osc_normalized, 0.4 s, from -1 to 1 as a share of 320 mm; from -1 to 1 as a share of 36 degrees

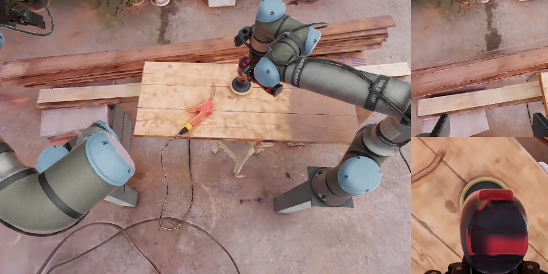R 396 -171 876, 0 -1 -100, 71 -70 0, 42. L 378 555 1120, 49 -1 -87, -2 -100 0, 88. Camera -200 -3 1714, 36 1 -93, 4 -100 0

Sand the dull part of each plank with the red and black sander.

[-0.071, -0.093, 0.034, 0.001, 0.000, 0.191, 0.95, 0.000, 0.000, 0.000, 0.000, 0.000, 0.000, -1.00]
